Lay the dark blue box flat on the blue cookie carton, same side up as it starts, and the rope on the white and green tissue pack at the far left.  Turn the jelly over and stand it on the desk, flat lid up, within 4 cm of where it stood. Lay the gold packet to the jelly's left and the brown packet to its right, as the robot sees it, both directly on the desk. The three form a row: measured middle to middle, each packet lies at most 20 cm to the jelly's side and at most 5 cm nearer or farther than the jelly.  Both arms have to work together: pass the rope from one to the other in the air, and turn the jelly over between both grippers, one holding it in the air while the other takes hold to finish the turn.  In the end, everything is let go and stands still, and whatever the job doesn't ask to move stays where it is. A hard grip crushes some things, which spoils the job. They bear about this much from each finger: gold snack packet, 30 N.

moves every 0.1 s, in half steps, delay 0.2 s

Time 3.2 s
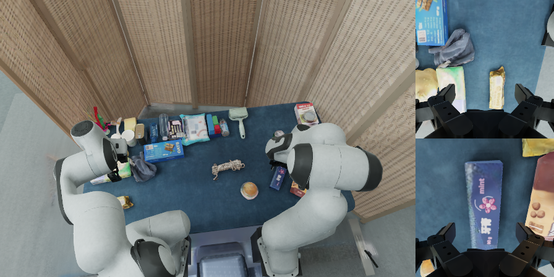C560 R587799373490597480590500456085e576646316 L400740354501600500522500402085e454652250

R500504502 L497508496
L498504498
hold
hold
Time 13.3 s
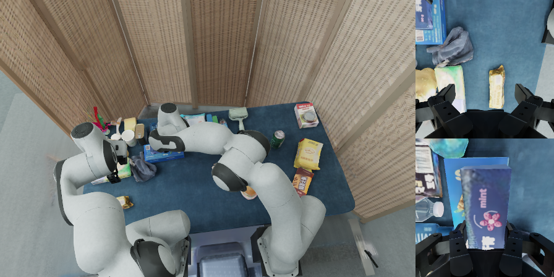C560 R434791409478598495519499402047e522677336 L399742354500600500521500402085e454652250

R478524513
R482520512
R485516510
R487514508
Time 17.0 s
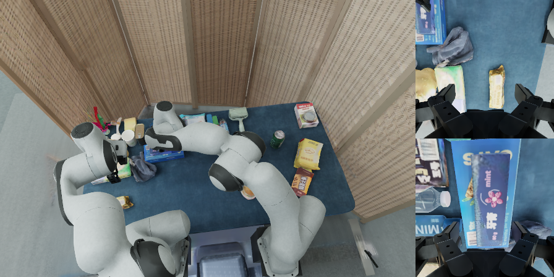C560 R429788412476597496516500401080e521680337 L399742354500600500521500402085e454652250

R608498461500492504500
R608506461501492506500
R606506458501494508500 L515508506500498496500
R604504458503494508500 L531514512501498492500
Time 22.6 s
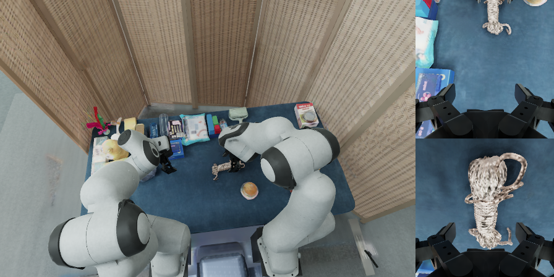C560 R517801387458590490526501403085e559651327 L452769376541591511527500404085e437644274

R494534513
R492528515
R492520517
R492516515
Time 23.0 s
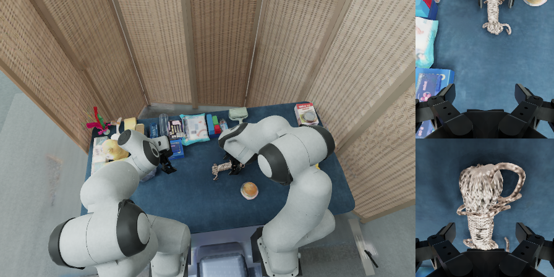C560 R518806386459591489526500404085e557653331 L452769376541591511527500404085e437644274

R494512515
R494512513
R494512513498498500460
R494512513498498500460
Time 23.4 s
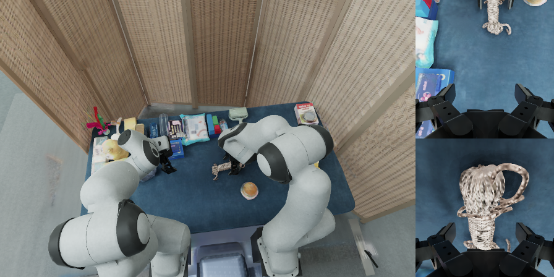C560 R518806386459591489526500404085e557654332 L452769376541591511527500404085e437644274

R495512511498498500460
R497510508498498500460
R500506504498498500460
R502502500500498500460
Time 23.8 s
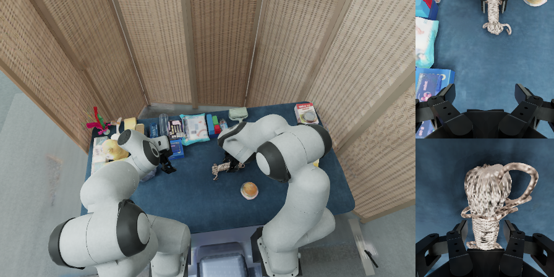C560 R517807387459590489526500403048e557655333 L452769376541591511527500404085e437644274

R502498498500498500467
R502496496500498500472
R502496496500500500472
R502496496500500500472
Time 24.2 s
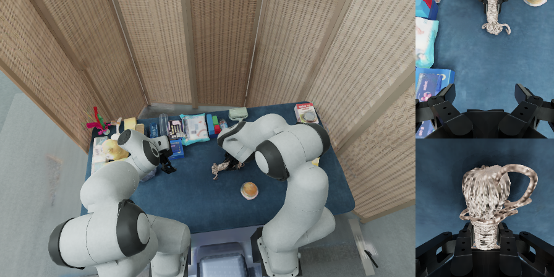C560 R517808388459590489526500404028e556656335 L452769376541591511527500404085e437644274

R502496496
R502496496
R502496496
R502496496
R502476496
R500456496
R491432495
R481414492
R460414485
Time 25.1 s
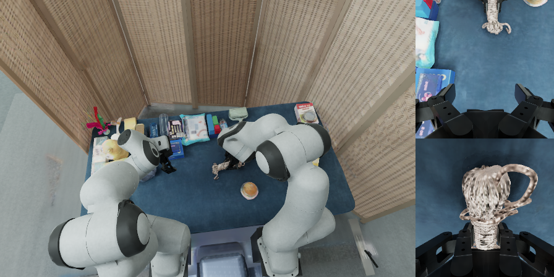C560 R517807388459591488528500404028e557655333 L452768377541591511527500404085e437644274

R444422481
R426440475
R415456472
R411468473
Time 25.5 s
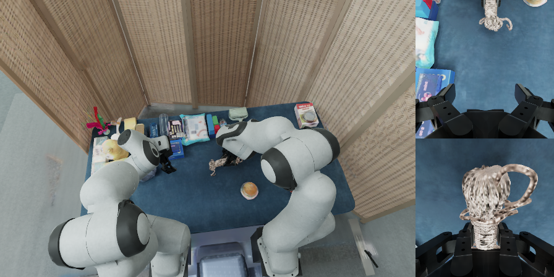C560 R512796389458590489528501404028e559651326 L452768376541591511527500404085e437644274

R410474479
R411474487
R410472495
R408472497
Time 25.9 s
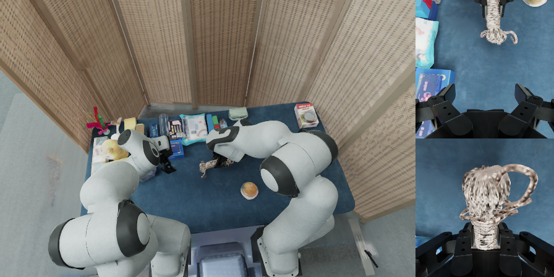C560 R499792384458590487529500404028e557649322 L452768376541591511527500404085e437644274

R406474497
R406476495
R408480495
R430488500
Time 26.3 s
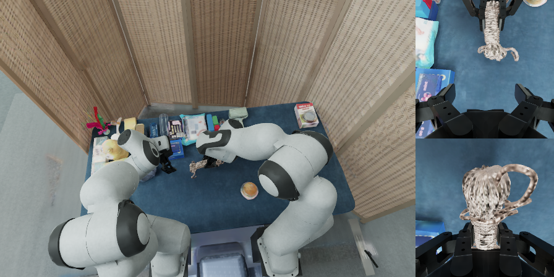C560 R487787382459590487529500404028e554649320 L452768376541591511527500404085e437644274

R437494502
R443498503
R445500505
R445500503
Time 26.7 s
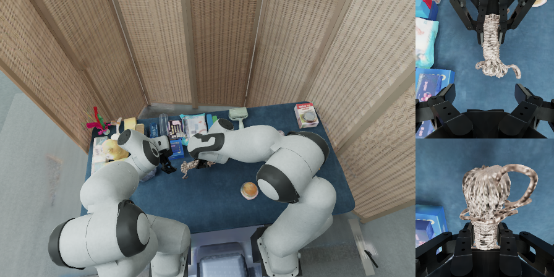C560 R478784381459590487529500404028e552649319 L452768376541591511527500404085e437644274

R449500504
R455502505
R459502503
R461502503
